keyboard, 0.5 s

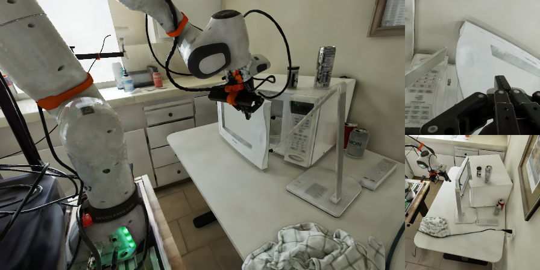R 144 251 677, 23 91 35, -80 -3 61, 1. Camera 518, -4 42 91, 100 9 0

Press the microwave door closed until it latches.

> a7 r13 w79 e5
